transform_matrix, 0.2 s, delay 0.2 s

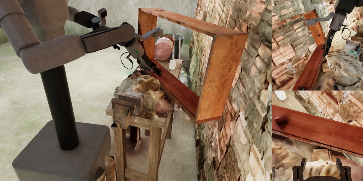R 548 -34 135, 43 44 -79, 71 -71 -1, 70. L 353 168 198, 78 -56 -27, -62 -71 -33, 70. Camera 621 -882 516, -16 85 -50, 98 18 0
right matrix: 0.564 0.705 0.429 0.548 0.553 -0.709 0.439 -0.034 0.614 -0.010 -0.790 0.135; gripper: 0.070
left matrix: 0.003 -0.620 0.785 0.353 -0.429 -0.710 -0.559 0.168 0.903 -0.335 -0.268 0.198; gripper: 0.070

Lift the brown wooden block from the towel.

right matrix: 0.659 0.711 0.247 0.573 0.667 -0.704 0.245 -0.007 0.348 0.003 -0.937 0.085
left matrix: -0.070 -0.640 0.765 0.362 -0.451 -0.664 -0.597 0.120 0.890 -0.386 -0.242 0.190
